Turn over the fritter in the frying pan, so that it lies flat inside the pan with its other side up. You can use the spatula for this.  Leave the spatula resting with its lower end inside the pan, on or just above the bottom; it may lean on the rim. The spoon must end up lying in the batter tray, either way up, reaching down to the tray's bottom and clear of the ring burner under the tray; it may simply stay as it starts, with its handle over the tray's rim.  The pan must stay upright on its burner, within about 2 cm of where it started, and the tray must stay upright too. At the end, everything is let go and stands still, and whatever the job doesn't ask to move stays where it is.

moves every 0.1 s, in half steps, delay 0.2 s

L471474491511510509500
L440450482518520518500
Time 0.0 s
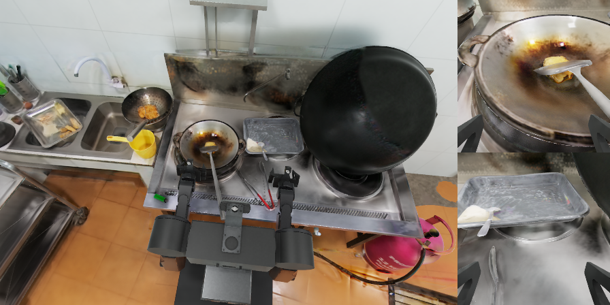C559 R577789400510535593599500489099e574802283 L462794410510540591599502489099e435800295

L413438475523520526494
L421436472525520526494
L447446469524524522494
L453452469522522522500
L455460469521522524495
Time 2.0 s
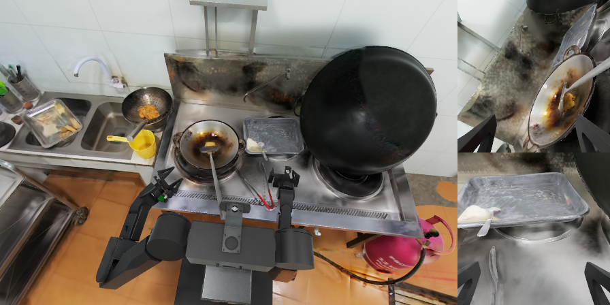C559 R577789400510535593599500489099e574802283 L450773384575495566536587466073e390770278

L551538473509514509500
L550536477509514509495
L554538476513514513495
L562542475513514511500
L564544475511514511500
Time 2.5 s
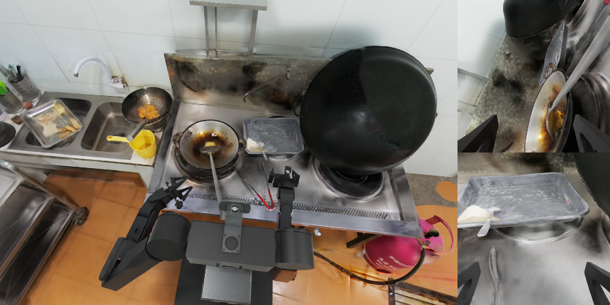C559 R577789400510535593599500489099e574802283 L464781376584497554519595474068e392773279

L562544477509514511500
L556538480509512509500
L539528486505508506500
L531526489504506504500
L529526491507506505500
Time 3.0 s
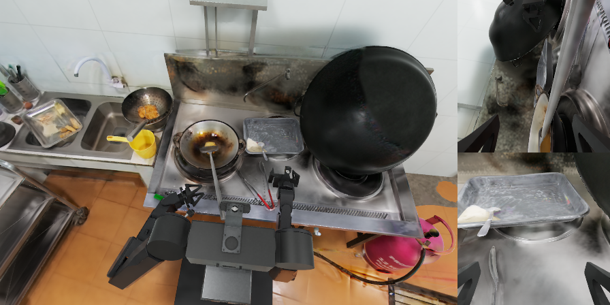C559 R577789400510535593599500489099e574802283 L478789370590500544509598482068e397779282

L531528491502506504500
L525524491502504504500
L517518494502502504500
L516516496500502504500
L514514497502502504500
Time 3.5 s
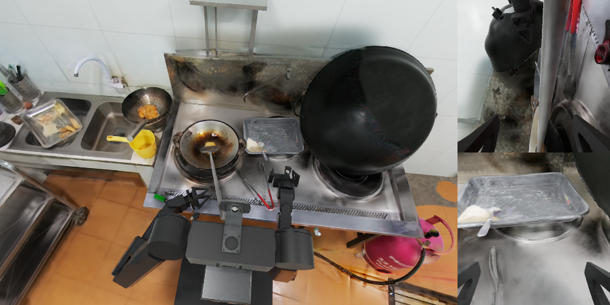C559 R577789400510535593599500489099e574802283 L484793368592501540504599487068e399781284

L514514497
L514516497500502502500
L514516497
L508512499
L504510498
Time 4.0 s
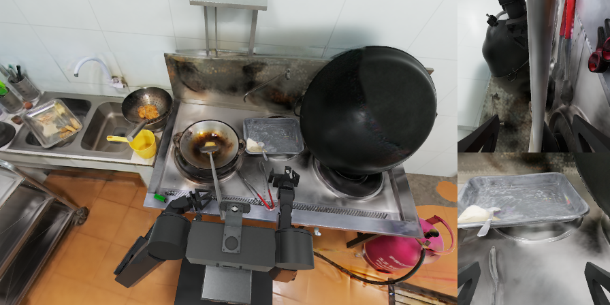C559 R577789400510535593599500489099e574802283 L487795367593502538502599489068e401783284

L502508500
L500508500
L500508500
L500506500
hold
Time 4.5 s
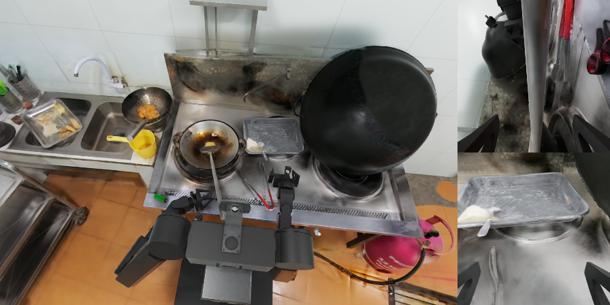C559 R577789400510535593599500489099e574802283 L488796367593503537502599489068e401783285

hold
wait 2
L519502506500502500486
L533502513500502500486
L532496515502500498492
L525496511502500500489
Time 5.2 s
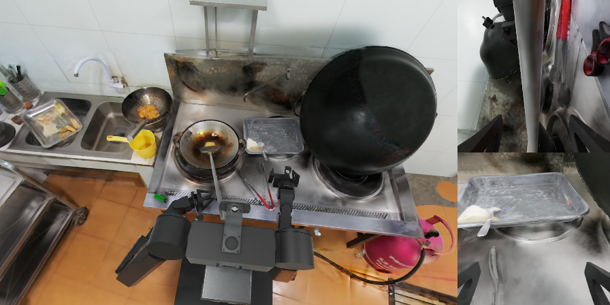C559 R577789400510535593599500489099e574802283 L491797368593503536501599489053e402784286

L521502508500500500489
L521498510500500500494
L517500510
L515498508
L509498505
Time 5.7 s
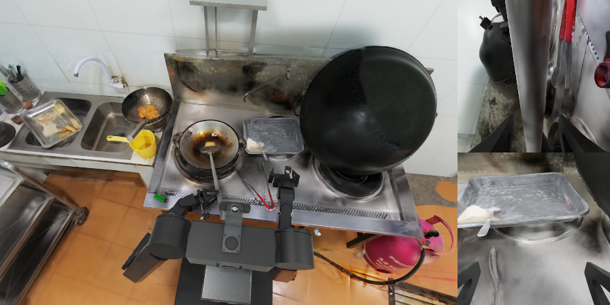C559 R577789400510535593599500489099e574802283 L496797370593503537501599489042e406787289

L509498505500500498494
L511500505500500500494
L515500507
L509498505500500500463
L502498504500500500463
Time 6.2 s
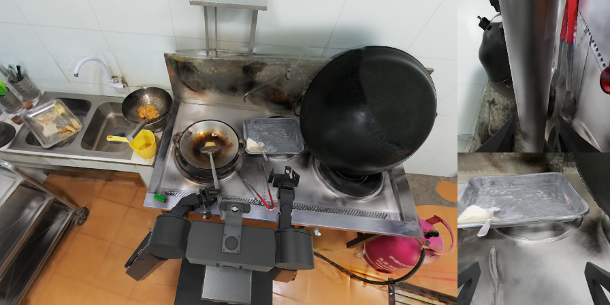C559 R577789400510535593599500489099e574802283 L499796371593503536502599489036e408789291

L498500502500500500478
L498500502500500500485
L498500502500498500485
L498500502500500500485
hold
hold
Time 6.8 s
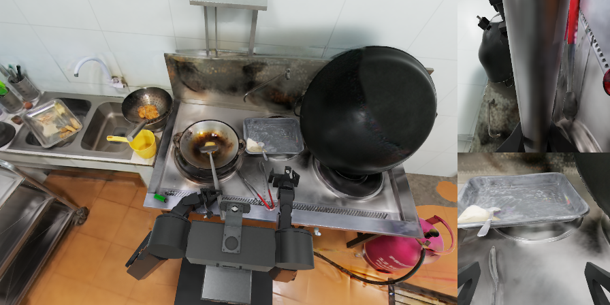C559 R577789400510535593599500489099e574802283 L499796372593503537502599489015e408789292

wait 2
L502472502498498500490
L502446504496498498490
L509410511491496495490
L512388517487494493490
L515372529485492490490
L514366535485490488490
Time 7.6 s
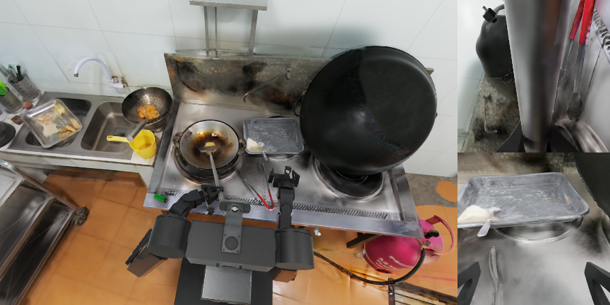C559 R577789400510535593599500489099e574802283 L501786375591507540503597476015e410790297

L513364547484488486490
L511362551486488483490
L504366560486488483490
L497370567486486483490
L490382577484482482490
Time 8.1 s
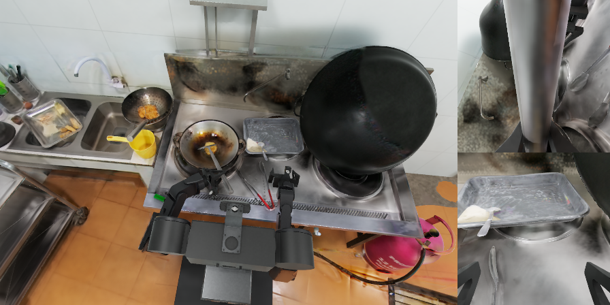C559 R577789400510535593599500489099e574802283 L504762387588511546514587452015e420793316

L485396586480480480490
L479414593476480480490
L476422595474482481490
L472432595474482481490e496454579
L470440596474480481490e495454571
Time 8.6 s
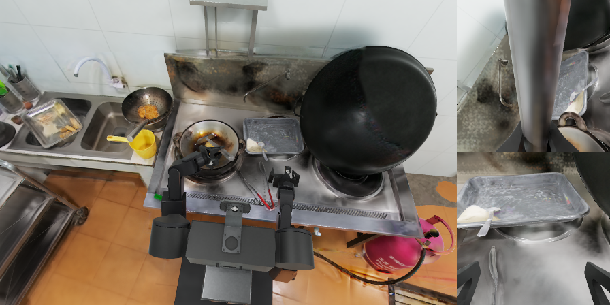C559 R577789400510535593599500489099e574802283 L501737406581509558535572440015e437790339

L472458577478484484490
L471468569482484486490
L474476557485486488490
L470474557486484485490
L464472558486482481490
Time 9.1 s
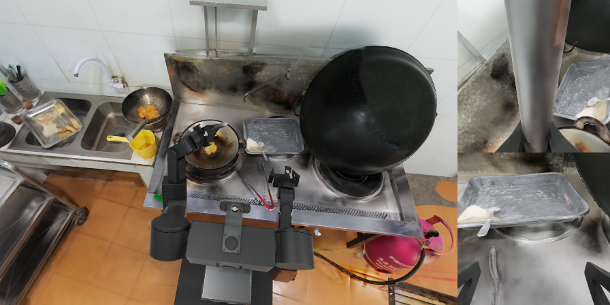C559 R577789400510535593599500489099e574802283 L493728426572512569554553435015e438782352

L471478549488484483490
L467484548490484485490
L457486553488478483490
L461488546490482485490
L462488540492482485490
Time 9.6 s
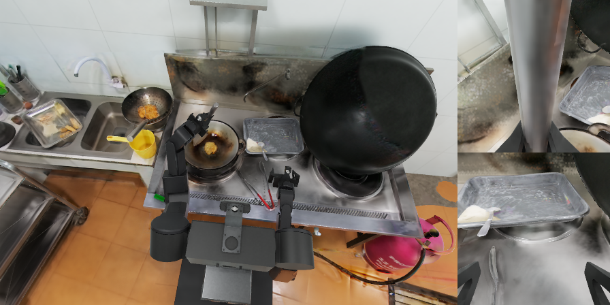C559 R577789400510535593599500489099e574802283 L484724440561511578571537440015e441779357

L450492545490478481490
L459494534492482485490
L455498531494482484490
L447500532494478479490
L456500525494482483490
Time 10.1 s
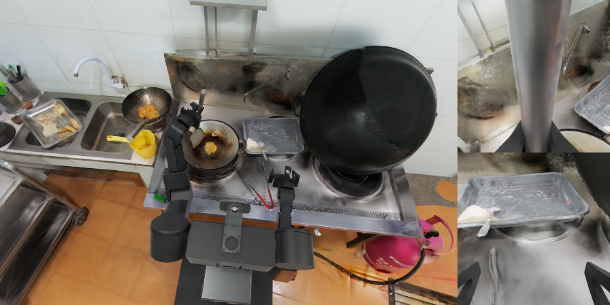C559 R577789400510535593599500489099e574802283 L474724449549512586583523450015e444778359

L460504518496484484490
L457506514496482484490
L453510513496480484490
L475508507499488492490
L484510502499492492490
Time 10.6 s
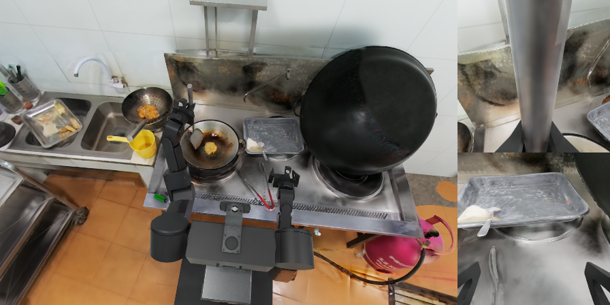C559 R577789400510535593599500489099e574802283 L462726455535510593593508464015e446779358

L478514500497490492490
L476516499497490492490e499512486
L480512498499492492490
L484506498502494496490
L484504498502494496490
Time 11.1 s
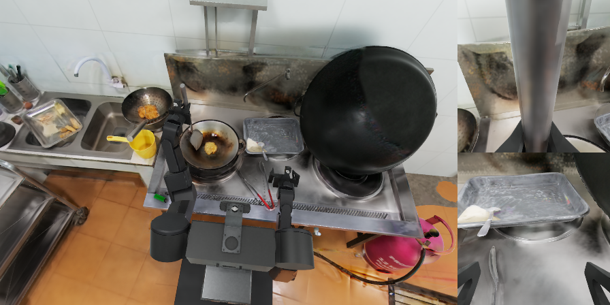C559 R577789400510535593599500489099e574802283 L458729456529510595596501471015e448781357

L480504498502492496490
L477506496500492496490
L485506495500494496490
L492502497
L498500496
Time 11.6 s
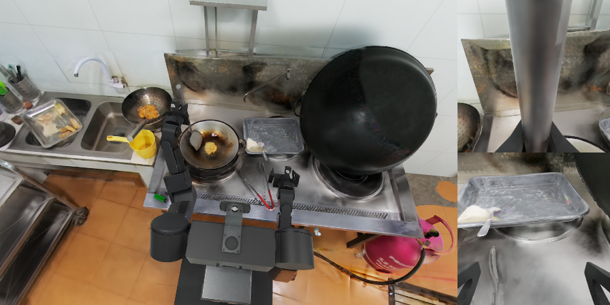C559 R577789400510535593599500489099e574802283 L454731456525510596597498475015e448782356

L498498496
L498498496
L498498496
L498498496
L498498496
L498494496
L500494496
L500494498
